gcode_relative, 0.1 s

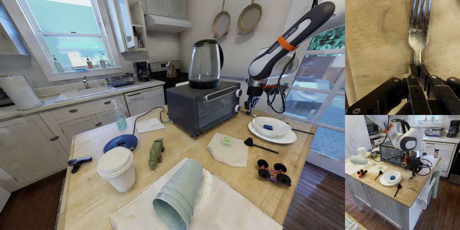R 565 -330 13, 0 0 -100, 10 100 0, 11. Camera 381 411 351, 71 -53 -47, -63 -77 -7

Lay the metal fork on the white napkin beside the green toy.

G91 G1 X0.0 Y0.0 Z0.0 A0.0 B0.0 C0.0 S0.0
